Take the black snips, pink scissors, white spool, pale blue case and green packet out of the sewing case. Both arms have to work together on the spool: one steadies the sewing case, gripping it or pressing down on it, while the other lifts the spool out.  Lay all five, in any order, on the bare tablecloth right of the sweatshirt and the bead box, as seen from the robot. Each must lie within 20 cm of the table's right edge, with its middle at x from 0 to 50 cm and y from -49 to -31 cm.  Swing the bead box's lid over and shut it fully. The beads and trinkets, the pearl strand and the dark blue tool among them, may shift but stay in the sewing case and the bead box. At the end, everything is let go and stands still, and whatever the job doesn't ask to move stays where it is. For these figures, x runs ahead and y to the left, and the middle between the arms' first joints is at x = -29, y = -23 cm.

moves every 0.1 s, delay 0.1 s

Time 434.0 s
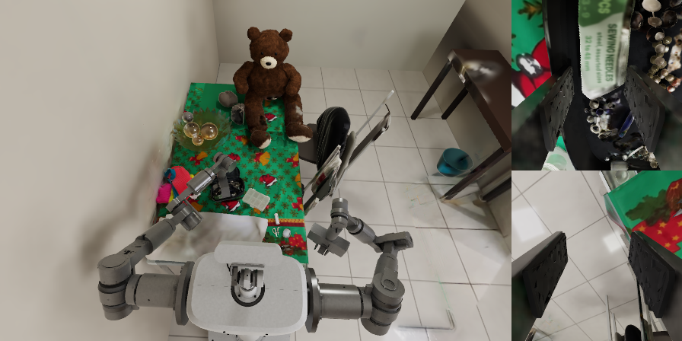C555 R580814354500600501416500554043e640782351 L459844441503599490473510596037e419763382

L500503500
L500502500
hold
L500502500
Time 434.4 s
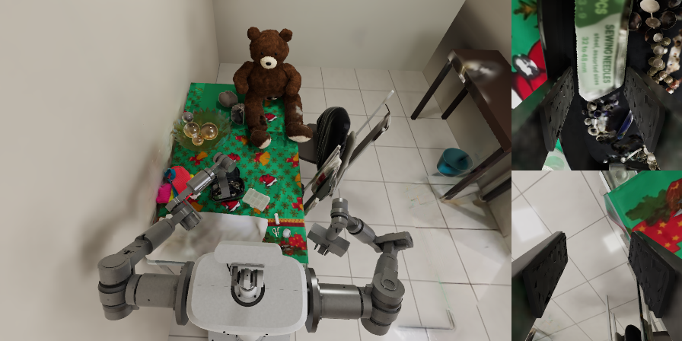C555 R580814354500600501416500554043e640782351 L459844442503600491473510596037e418763382

L500502500
L500502500
L501503499
L500503499e495499502
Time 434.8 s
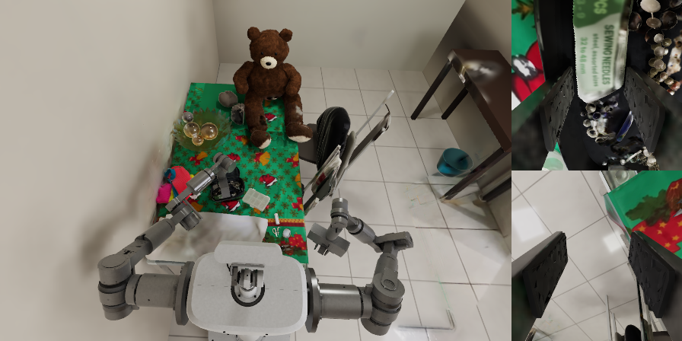C555 R580814354500600501416500554043e640782351 L459845442503600491472510596037e418763382

Le494497503
L500501500500500500495
L500502500500500500495
L500503500500500500495
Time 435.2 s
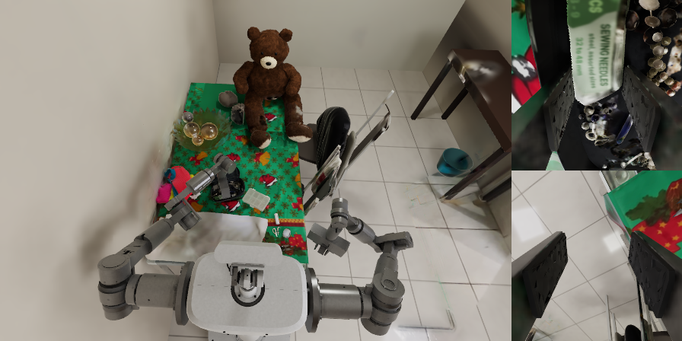C555 R580814354500600501416500554043e640782351 L460846441503600491473510596033e417762382

L500502500
hold
hold
hold
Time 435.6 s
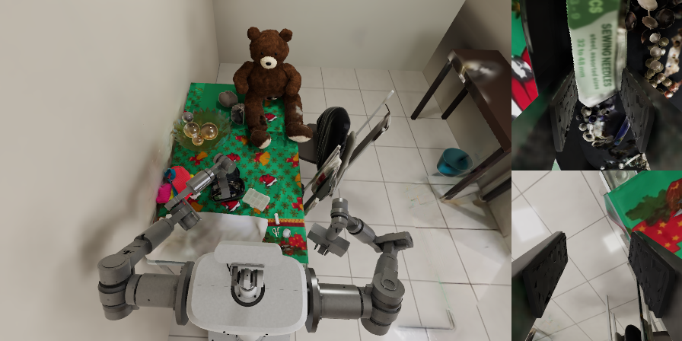C555 R580814354500600501416500554043e640782351 L459846442503600491473509596029e417762382

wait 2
L500501500500500500495
L500501500500500500495
L500501499500500500494
L500500499500500500494
L500501499500500500494
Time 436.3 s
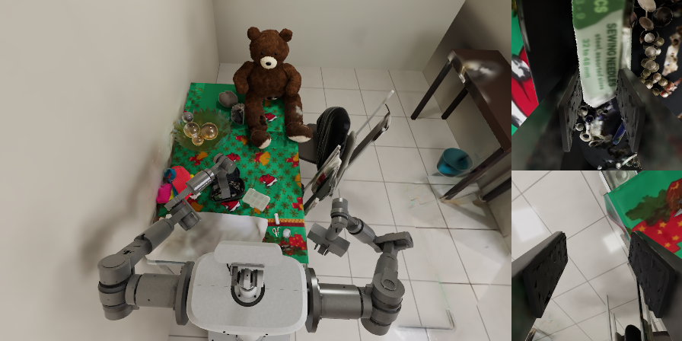C555 R580814354500600501416500554043e640782351 L460846442503600492473509596023e417762382

L500501499500500500494
L500500500500500500495
L500500500500500500507
L500497500
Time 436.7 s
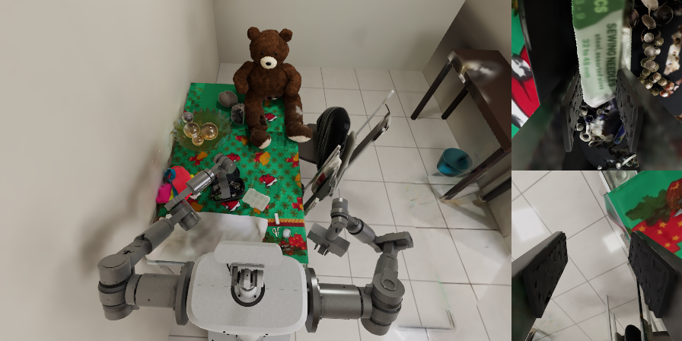C555 R580814354500600501416500554043e640782351 L460846442503600492473509596022e417762382

L500494500
L500490500
L500487500
L500485500
